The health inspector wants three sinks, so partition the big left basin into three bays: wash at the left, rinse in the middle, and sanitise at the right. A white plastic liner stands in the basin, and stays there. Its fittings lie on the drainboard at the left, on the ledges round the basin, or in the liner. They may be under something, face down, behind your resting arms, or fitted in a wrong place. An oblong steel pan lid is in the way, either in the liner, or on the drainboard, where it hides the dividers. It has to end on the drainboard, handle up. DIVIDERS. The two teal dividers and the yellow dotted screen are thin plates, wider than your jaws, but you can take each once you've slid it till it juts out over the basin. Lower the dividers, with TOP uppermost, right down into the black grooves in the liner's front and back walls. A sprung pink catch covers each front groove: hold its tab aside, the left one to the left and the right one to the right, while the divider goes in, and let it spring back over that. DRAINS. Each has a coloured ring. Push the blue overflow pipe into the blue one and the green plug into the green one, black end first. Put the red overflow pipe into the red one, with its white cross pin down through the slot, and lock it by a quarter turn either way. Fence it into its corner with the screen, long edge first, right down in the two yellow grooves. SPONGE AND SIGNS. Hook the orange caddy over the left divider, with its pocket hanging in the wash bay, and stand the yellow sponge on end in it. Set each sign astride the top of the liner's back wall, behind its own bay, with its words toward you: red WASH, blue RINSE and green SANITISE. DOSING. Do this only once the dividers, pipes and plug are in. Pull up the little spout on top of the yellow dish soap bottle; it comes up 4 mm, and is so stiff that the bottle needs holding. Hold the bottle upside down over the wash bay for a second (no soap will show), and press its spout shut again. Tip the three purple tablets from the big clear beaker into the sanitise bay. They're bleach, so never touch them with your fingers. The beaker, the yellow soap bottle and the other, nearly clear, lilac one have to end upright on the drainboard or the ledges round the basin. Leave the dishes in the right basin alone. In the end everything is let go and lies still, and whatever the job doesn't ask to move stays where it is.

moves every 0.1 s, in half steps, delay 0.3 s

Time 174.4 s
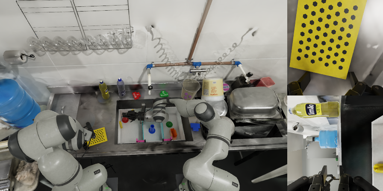C556 R457805413400500508500600499029e594723364 L393814357500600500552500415084e410648309

L541500509500478500500
L524500505500488500500
L518500507500492500500
L517500508500488500500
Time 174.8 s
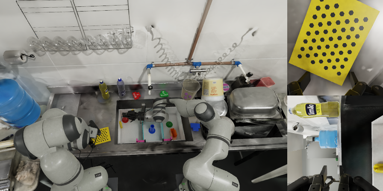C556 R457805413400500508500600499029e594723364 L403814359500600500567500426084e414648311

L526500511498488501500
L518502506498492501500
L510504502498494501500
L510504504499494498500
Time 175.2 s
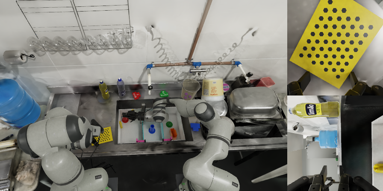C556 R457805413400500508500600499029e594723364 L407814361500600501572500431084e416648311

L516504506499494498500
L516504506500494500500
L515504505498494501500
L516504506498494501500
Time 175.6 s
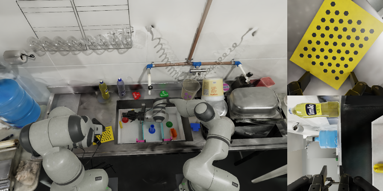C556 R457805413400500508500600499029e594723364 L409813362500600501576500435084e418648311

L509504505
L503504501
L499504498
L499504498
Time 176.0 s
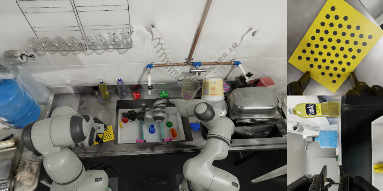C556 R457805413400500508500600499029e594723364 L412813363500600500579500438084e420648312

L499504498
L499504498
L500504500
L500504500
L500504500
L500504500
L500504500
L500504500
L500504500
R498492470502490499500 L496488500499504498500
R497484441502478499500 L492472501499510498500
R497480432500474500500 L490462502500510500500
R500488439498478501500 L490472502500516500500
R500498433496480502500 L488488503500524500500
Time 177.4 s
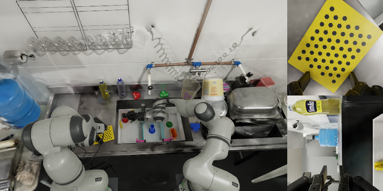C556 R457804409400500504500600500029e594722364 L412812363500600500577500437084e420648311

R498500425496480500500 L481494506500526500500
R500498459497488499500 L487494505500514500500
R499506461500488500500 L492492506500514500500
R500514454503484501500 L490490507500520500500
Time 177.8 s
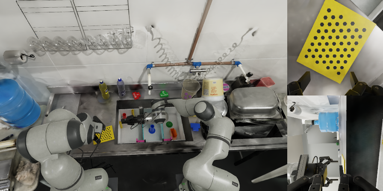C556 R456802395401500488500600499029e593717364 L409808364500600500568500426084e419645305

R498520444501482502500 L484490504500518500500
R497512462500486500500 L488492503500514500500
R500508478500490500500 L496494502500510500500
R501504491 L490492507500518500500
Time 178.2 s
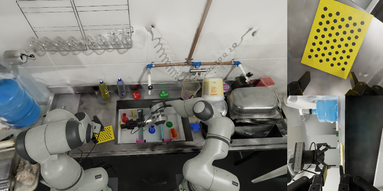C556 R456804385403500477500600499029e591716364 L406807365500600500558500418084e419645304

L483490507500524500500
L481490506500522500500
L492492501500512500500
L494492502500510500500
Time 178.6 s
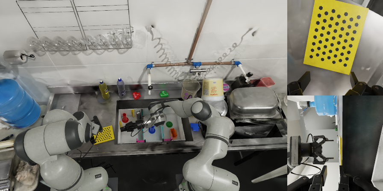C556 R455805381404500472500600499029e589716364 L404806366500600501547501412084e418645304

L491492504498516501500
L485492506497518499500
L485490506500518500500
L491494504500512500500
